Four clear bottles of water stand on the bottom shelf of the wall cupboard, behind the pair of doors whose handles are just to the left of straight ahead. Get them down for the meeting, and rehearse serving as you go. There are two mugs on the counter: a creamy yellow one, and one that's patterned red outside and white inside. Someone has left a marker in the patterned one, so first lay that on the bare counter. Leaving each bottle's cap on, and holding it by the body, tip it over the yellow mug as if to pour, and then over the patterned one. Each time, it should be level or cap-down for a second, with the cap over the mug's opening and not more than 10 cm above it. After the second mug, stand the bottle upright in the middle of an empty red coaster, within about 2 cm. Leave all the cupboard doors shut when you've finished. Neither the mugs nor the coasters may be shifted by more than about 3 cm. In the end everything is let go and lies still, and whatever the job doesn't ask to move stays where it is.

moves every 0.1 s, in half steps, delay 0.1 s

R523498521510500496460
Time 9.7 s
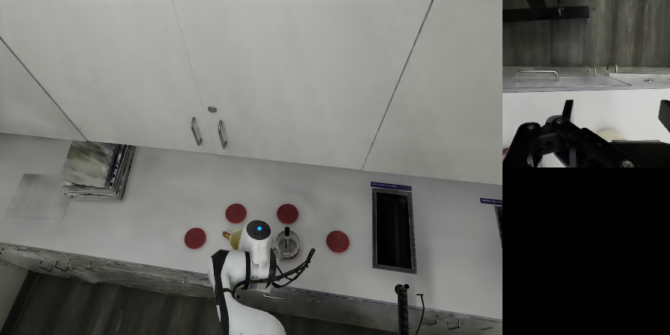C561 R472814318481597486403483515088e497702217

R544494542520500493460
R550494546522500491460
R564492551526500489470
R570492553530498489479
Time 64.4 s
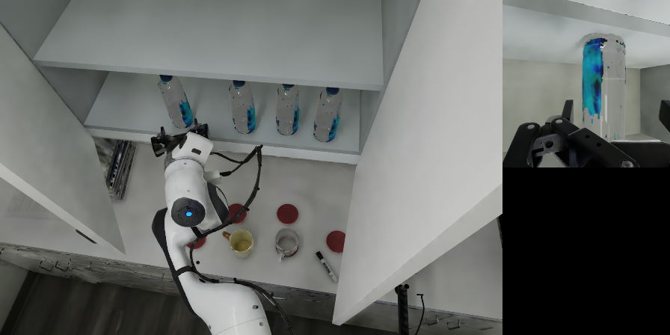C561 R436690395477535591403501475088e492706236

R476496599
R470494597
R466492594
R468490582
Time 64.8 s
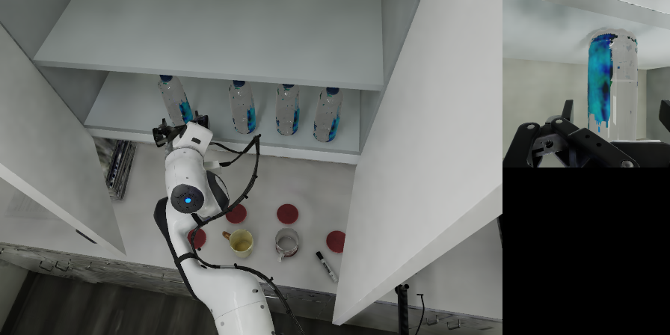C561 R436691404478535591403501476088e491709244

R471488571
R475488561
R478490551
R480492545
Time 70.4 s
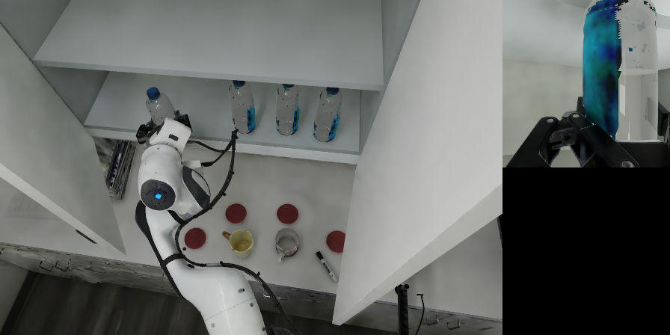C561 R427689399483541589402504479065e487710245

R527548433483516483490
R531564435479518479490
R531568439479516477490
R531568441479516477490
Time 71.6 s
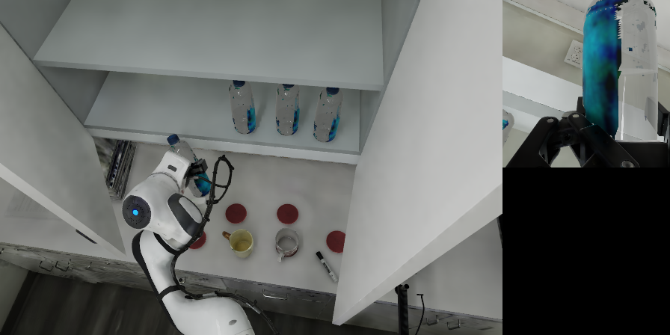C561 R440721378512569571405528489065e489704230

R528548463485510477490
R519532471489508480490
R521534471489508478490
R523538469489508476490
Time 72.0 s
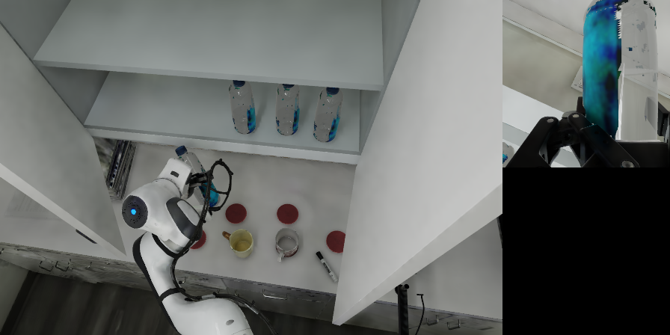C561 R445731374521575563407535490065e489704229

R526546465485508475490
R517530471491506480490
R519532471489506478490
R521534471489506476490
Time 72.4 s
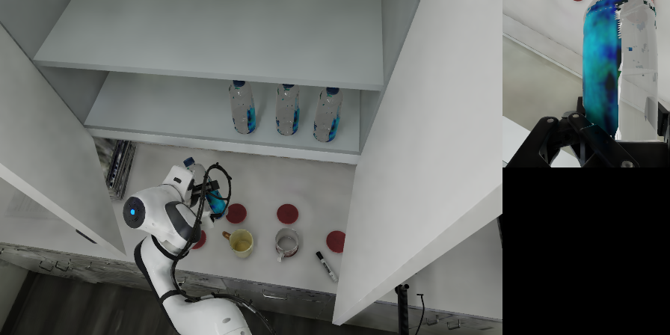C561 R450742369530578554410542489065e489704229

R527544467485506475490
R517530477489504478490
R517532477489504478490
R517536477489504476490
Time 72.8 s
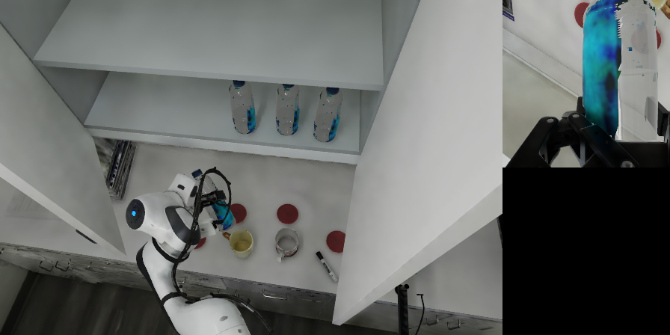C561 R455752363540580545414549488065e489704229

R521546475485506473490
R513532485489504476490
R513534485489504476490
R515536485489504476490
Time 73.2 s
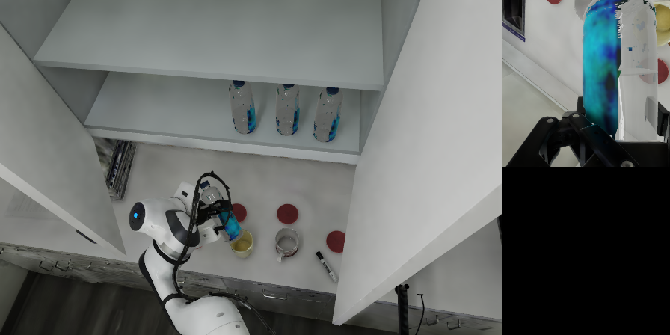C561 R460762358549580535418556485065e488705230

R519544479485504475490
R511530487489504478490
R511532485489504476490
R515534485489504474490
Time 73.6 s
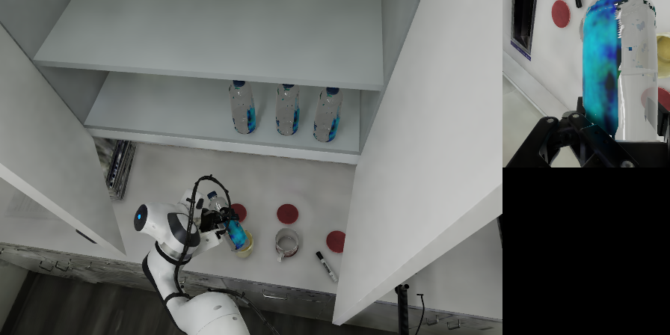C561 R465772352557578525423561482065e487705233

R519542479487504473490
R511530487491502478490
R511534487491504476490
R513534485491504474490
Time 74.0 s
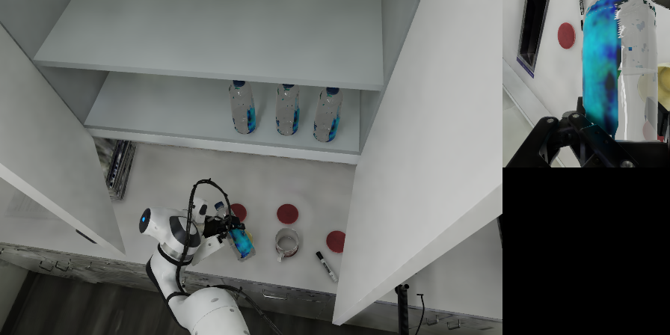C561 R470782347565575515429566477065e486707236

R517542479489504472490
R510530490493504476490
R509534488493504476490
R511536485493504474490
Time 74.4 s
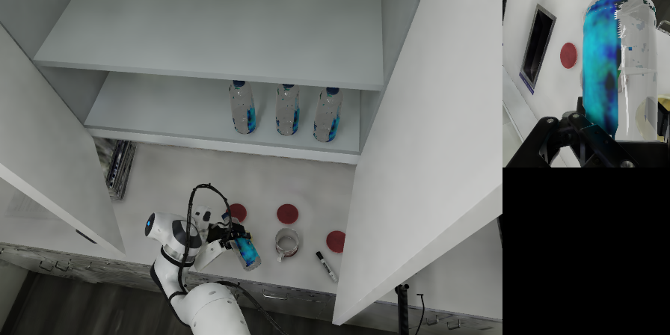C561 R475792341572569506435570471065e485708240

R515540483491504472490
R510530490495504476490
R506526496497504476490
R504516500499502478490
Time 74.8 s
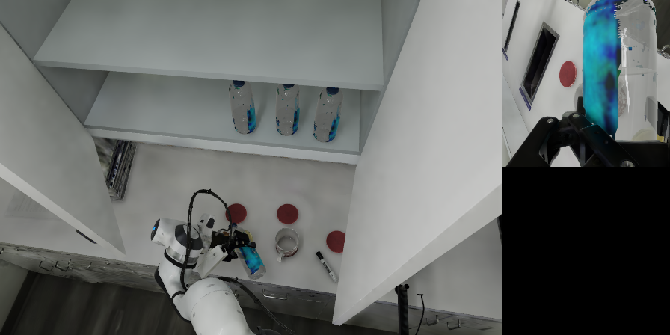C561 R479801335578563498440573465065e484710244

R502510502499502480490
R498506504501500482490
R496500508503500484490
R495496512505500486490
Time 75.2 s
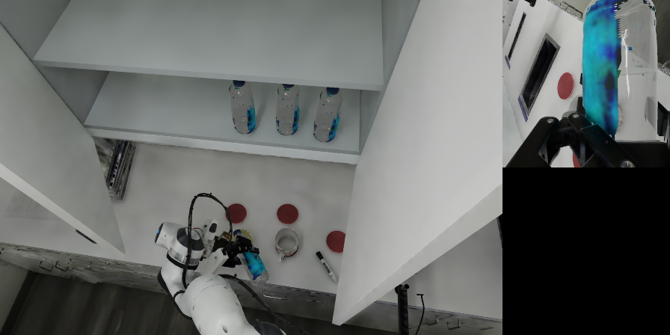C561 R482807332581558492444574462065e482712247

R493492514507500486490
R493490516507498486490
R493490516507498486490
R493490516507498486490
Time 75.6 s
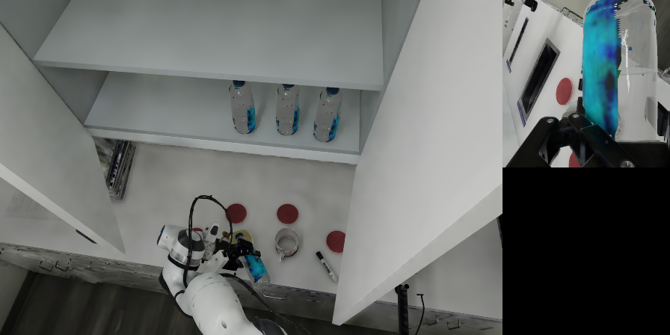C561 R483809330583555490446574460065e482713249

R491488518507498488490
R487484523510498490490
R485478525512498489490
R485476527512498489490
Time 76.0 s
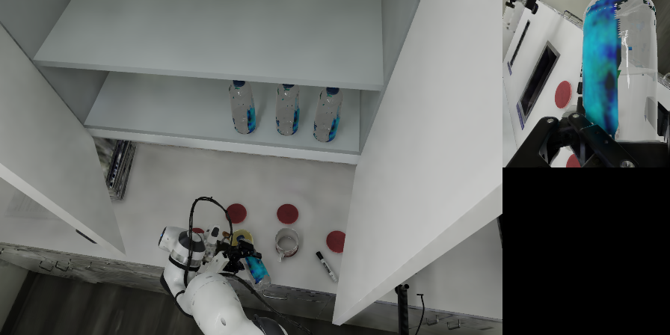C561 R484811329584553489447574459065e482713250

R485474527512498491490
R485476527512498491490
R483478525510498494490
R487484519506500496490
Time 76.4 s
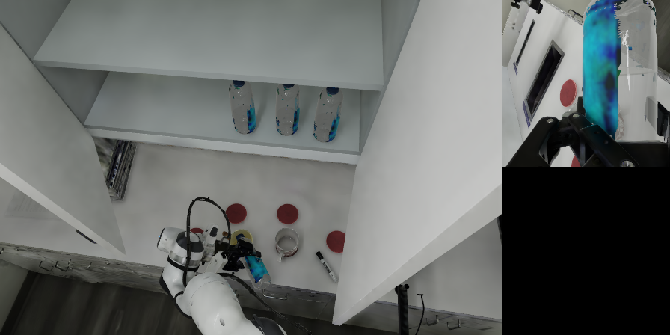C561 R484809330585552491450577461065e481714250

R491494512
R498500508
R502504504
R502504502
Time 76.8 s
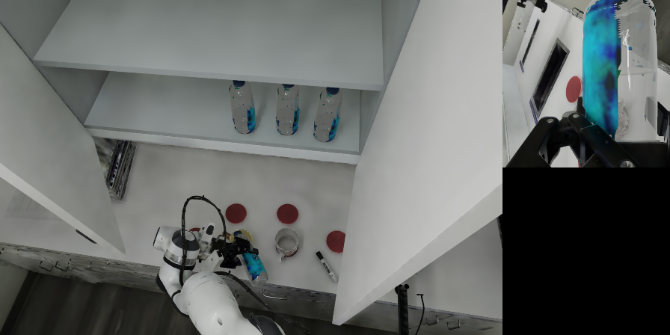C561 R482808332586550493451579463065e480714251

hold
hold
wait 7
R508494500512504499490
R516492503524508501490
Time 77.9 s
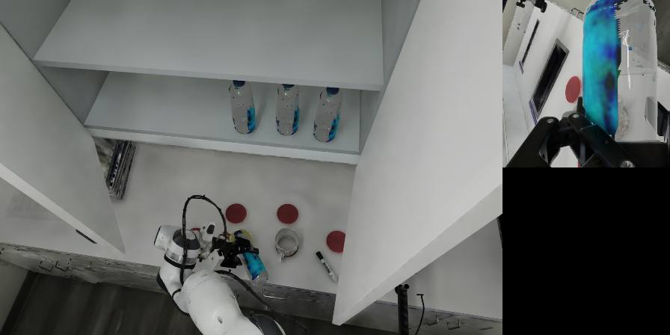C561 R482808333586550492451579463065e480715251

R526490507538512500490
R534488508546516500490
R542492510552516502490
R544496510554516502490
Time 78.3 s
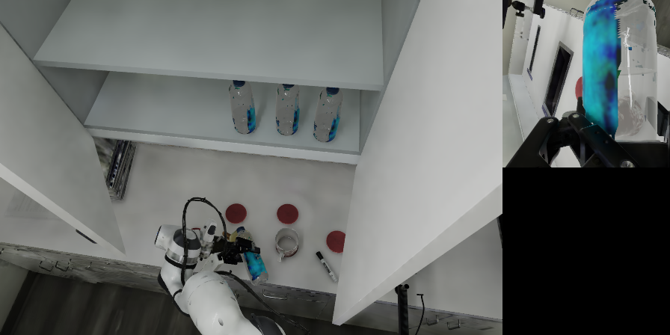C561 R484806334586550494450584480065e480714250

R546498510554516502490
R546498508554516502490
R546498508554518502490
R546500508554518502490
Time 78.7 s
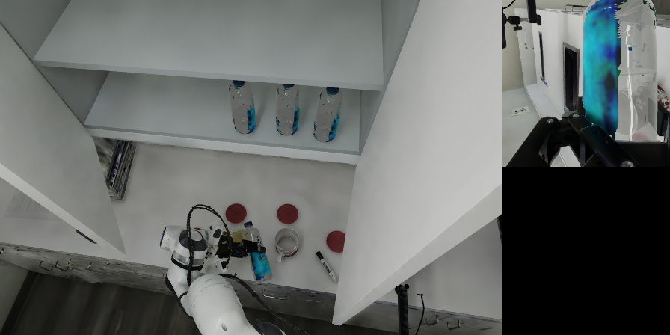C561 R489804336587550499451587508065e482712247

R554502506550520498490
R564504503544522494490
R570514495516520489490
R571520487489516486490
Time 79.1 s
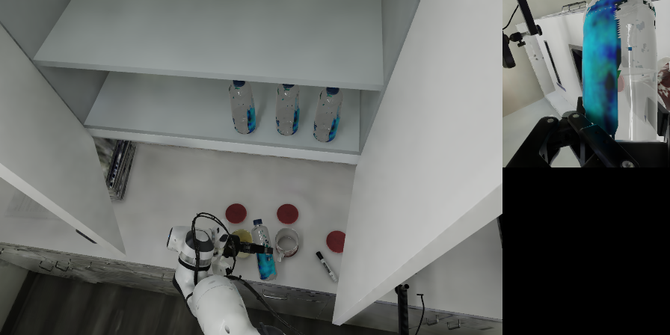C561 R496803337588547500456583533065e484711246

R567524481467514483490
R559528481455512482490
R552528488449512482490
R548526492445510482490
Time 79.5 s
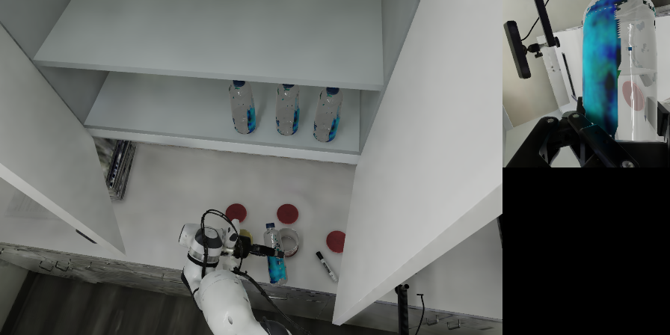C561 R506805333592538488466590526065e484713250

R532522501460508490490
R530520503462508490490
R528516503464508492490
R530512501464506492490
